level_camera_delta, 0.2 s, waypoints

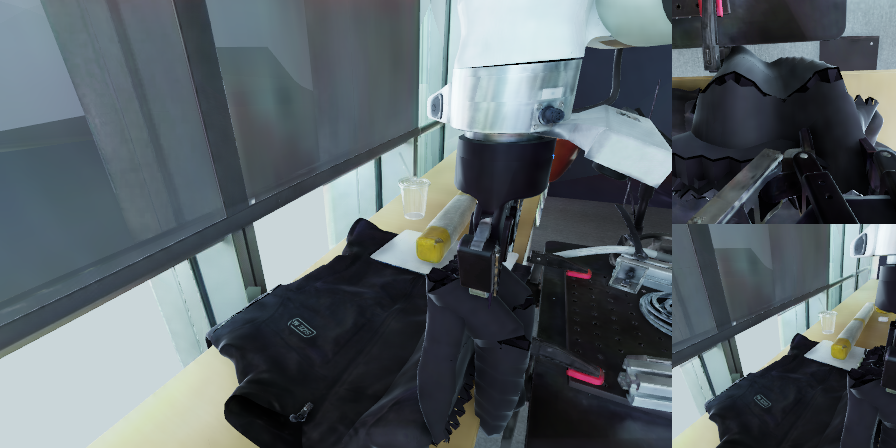R 138 220 283, 0 100 -1, -56 -1 -83, 33. Camera 444, -4 41 91, 100 9 0

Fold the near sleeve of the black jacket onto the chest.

R493514505496500494467
